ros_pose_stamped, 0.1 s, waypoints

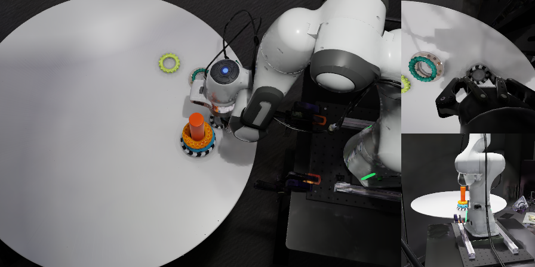R 433 -72 8, 0 0 -100, -67 75 0, 61. Camera 413 429 1489, 5 -29 -96, -99 -15 0
pose: {position: {x: 0.4329, y: -0.0723, z: 0.0082}, orientation: {x: 0.356, y: -0.935, z: -0.001, w: 0.002}}
gripper: {position: 0.0605}

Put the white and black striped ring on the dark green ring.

pose: {position: {x: 0.4323, y: -0.0731, z: 0.0535}, orientation: {x: 0.348, y: -0.937, z: 0.000, w: -0.001}}
gripper: {position: 0.0200}
